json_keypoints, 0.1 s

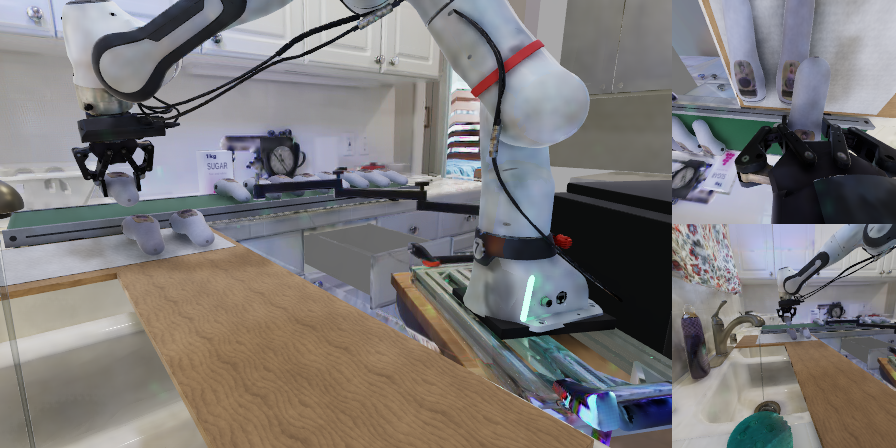R 704 -292 123, 7 -35 -93, 89 45 -10, 59. Camera 400 591 237, -16 -96 -22, -99 17 0
{"arm": {"points": [694.8, -250.2, 235.3, 668.5, -309.8, 127.0, 738.9, -274.2, 119.3]}}

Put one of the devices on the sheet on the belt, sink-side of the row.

{"arm": {"points": [659.7, -286.8, 247.7, 654.1, -335.3, 136.3, 689.2, -317.6, 133.8]}}
